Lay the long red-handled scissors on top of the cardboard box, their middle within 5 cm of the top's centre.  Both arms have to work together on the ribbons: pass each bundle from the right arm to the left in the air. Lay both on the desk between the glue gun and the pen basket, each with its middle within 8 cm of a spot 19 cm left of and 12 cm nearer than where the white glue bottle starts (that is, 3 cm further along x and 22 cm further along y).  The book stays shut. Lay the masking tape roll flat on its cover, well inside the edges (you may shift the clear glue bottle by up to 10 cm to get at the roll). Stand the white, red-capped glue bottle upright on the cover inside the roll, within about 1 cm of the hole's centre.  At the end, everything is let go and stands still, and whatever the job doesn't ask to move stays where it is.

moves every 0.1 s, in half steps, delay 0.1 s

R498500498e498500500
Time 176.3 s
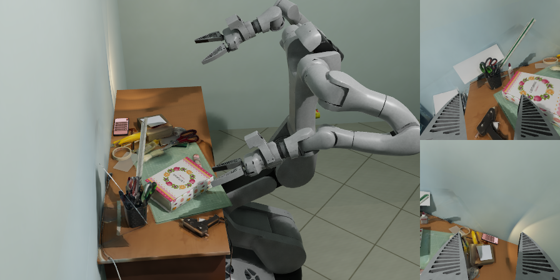C534 R488712725409540491477469592119e609725769 L500764582408539493505528596119e659712561

R490498495496498500500e494502501
R481498488492494499500e486506501
R471496485490492501500e480510502
R462496480486490501500e474512501
R454498477484488498500e468512503
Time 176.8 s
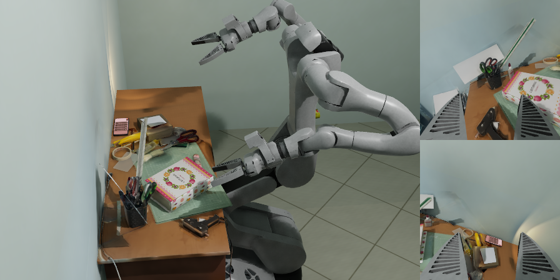C534 R484713723410540485473475593119e606727770 L500764582408539493505528596119e659712561

R448506477484486498500e462512502
R442516474484486496500e462516500
R438530472484486494500e460514500
R436544472487486493500e458512500
R439562470489486489500e460512498
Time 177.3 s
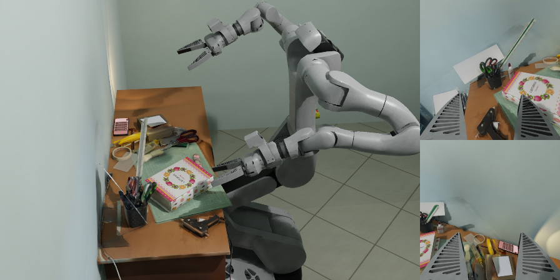C534 R470719717414542469462489592119e597730770 L500764582408539493505528596119e659712561

R441580470493486487500e460510500
R447596471497486486500e464510499
R457612470500486484500e466508497
R467624471504486482500e470508497
R478634474506484482500e474506497
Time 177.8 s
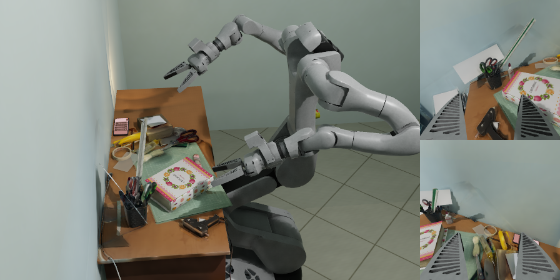C534 R458746709426552458450499586119e589733769 L500764582408539493505528596119e659712561

R492636479510484483500e478504498
R506636484512486481500e480502500
R513628489514486483500e482500500
R518618498513486485500e486500501
R524604500511486487500e490500501
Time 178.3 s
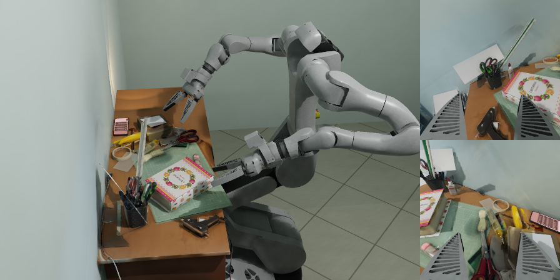C534 R460782704442568455439501579119e585734768 L500764582408539493505528596119e659712561

R524584502509488489500e492498501
R518560504509492491500e492498501
R510532503507496495500e494498501
R502512502e498498500
R500504504
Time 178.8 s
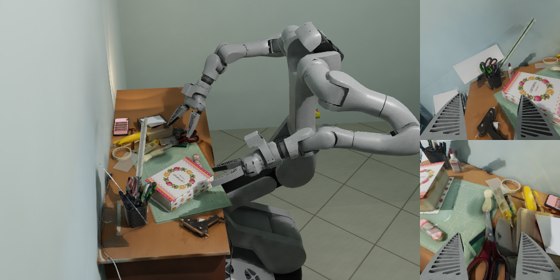C534 R464798704451575455433501574119e583734768 L500764582408539493505528596119e659712561

hold
hold
hold
R494510497500500500460
R489516491500500500460
R485514488500500502460
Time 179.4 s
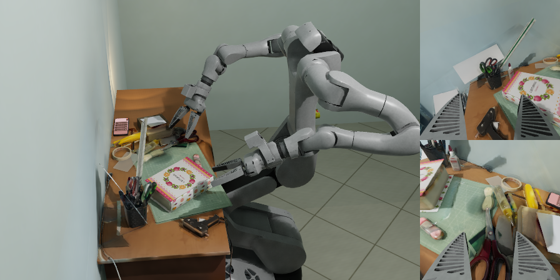C534 R465800704452576455433501574087e582735768 L500764582408539493505528596119e659712561

R481510492500500504476
R483510492500500502485
R485510492
R484506494
R486506495
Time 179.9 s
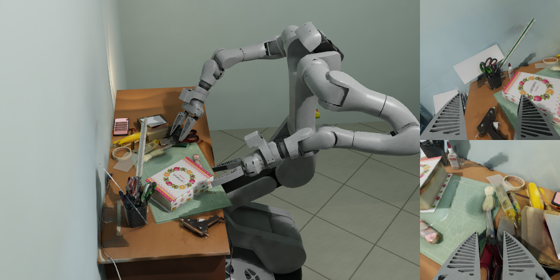C534 R462804701452575455433501574049e580736767 L500764582408539493505528596119e659712561

R486506495
R488506497
R488504497
R490504495
R492504497
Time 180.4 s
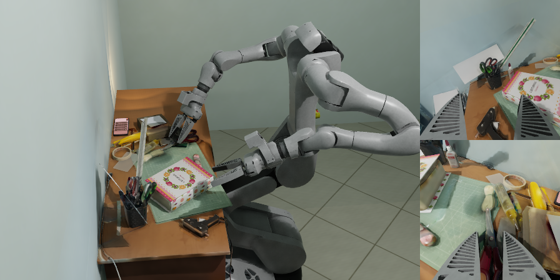C534 R461806700452575455432501574049e578737766 L500764582408539493505528596119e659712561

R494504499
R496506500
R496506500
R496506500
R496508500
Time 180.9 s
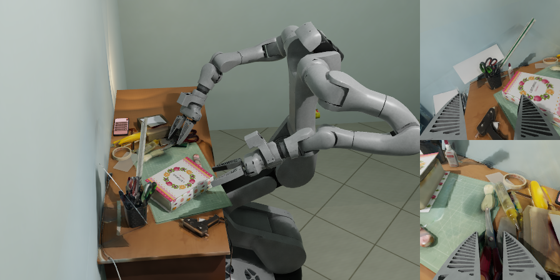C534 R460808700452575455433501574049e578738766 L500764582408539493505528596119e659712561

R498508500
R498506500
R498508500
R500510500
R500508500
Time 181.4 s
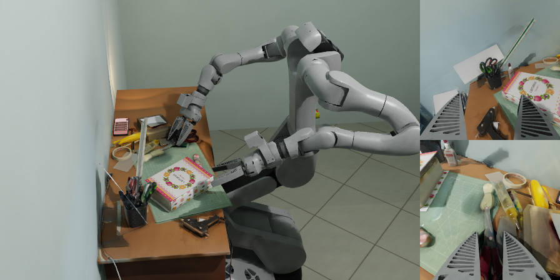C534 R459809700451575455433500574049e578738766 L500764582408539493505528596119e659712561

R502508500
R502506500
R504506500
R504506500
R504506500
R504506500
R504506500
R504506500
R504506500500500500460
R504506500500500500460
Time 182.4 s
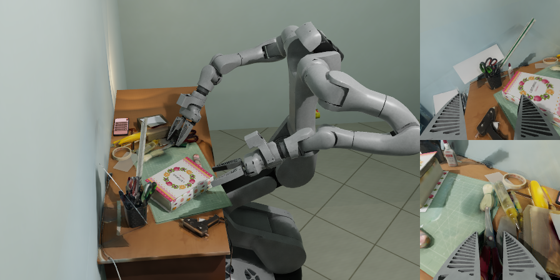C534 R459809700451575455433500574041e578738766 L500764582408539493505528596119e659712561

R506506499500500498469
R502504498500500498485
R502504498500500500485
R502502500500500500485
R502482500
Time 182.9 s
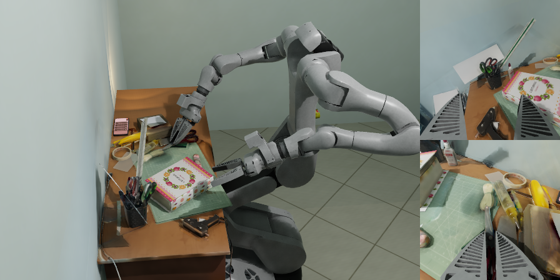C534 R459810700451575455433500574016e578738766 L500764582408539493505528596119e659712561

R502464502
R482442516
R469436529
R447432545
R436436554
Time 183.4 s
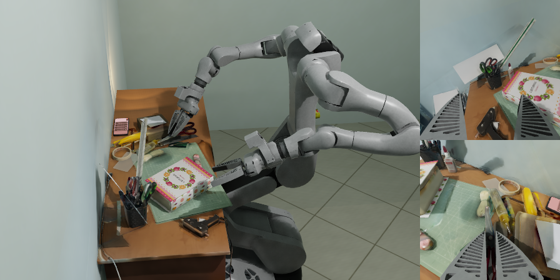C534 R456800704452575455433501574016e574735768 L500764582408539493505528596119e659712561

R428434561
R430436559
R444456543
R459474528
R468488521e481508490
